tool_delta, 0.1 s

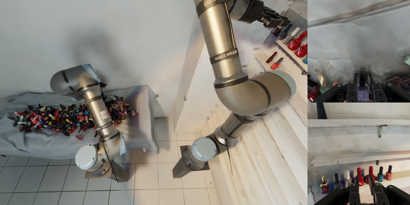R 499 247 548, 97 18 -19, -19 0 -98, 24. L -521 1113 792, 0 100 -3, 99 0 -10, 26. Camera 1145, 0 82 57, 100 0 0

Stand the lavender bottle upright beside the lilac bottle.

R500500500500500500499 L501499501501500499474
